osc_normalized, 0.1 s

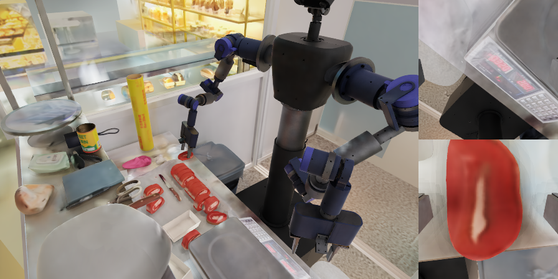R 341 -420 33, 21 -4 -98, -11 -99 1, 81. L 417 476 265, 3 0 -100, 68 -74 2, 90. Camera 897 658 948, -46 -68 -56, -83 56 0

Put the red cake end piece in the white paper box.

[0.003, -0.003, -0.006, 0.000, 0.000, 0.000, -0.77, 0.000, 0.000, 0.000, 0.000, 0.000, 0.000, -0.99]
